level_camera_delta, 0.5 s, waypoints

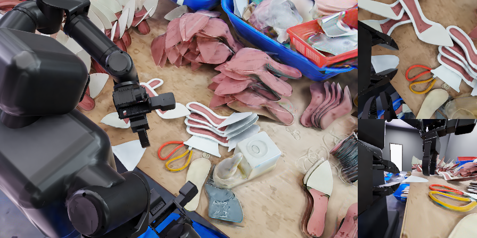R -147 1010 417, -61 26 75, 27 96 -11, 31. L -119 1003 571, 9 100 -2, 22 -4 -97, 62. Camera 1038, 0 84 54, 100 0 0

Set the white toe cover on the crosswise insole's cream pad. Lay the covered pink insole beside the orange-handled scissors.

R500500500500500500499 L512453579498558481499
